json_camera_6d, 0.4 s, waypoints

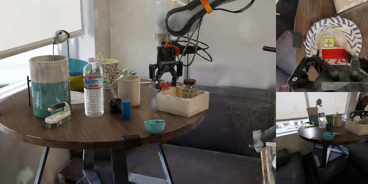R 111 -19 1654, 1 96 27, -88 13 -45, 72. Camera 461, -1 -96 -27
{"arm": {"position": [0.111, -0.019, 1.654], "rotation": [0.470, 0.233, -0.851, -0.883, 0.135, -0.450], "gripper": 0.072}}

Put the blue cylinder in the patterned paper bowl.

{"arm": {"position": [0.055, -0.094, 1.518], "rotation": [0.487, 0.232, -0.842, -0.873, 0.142, -0.466], "gripper": 0.071}}
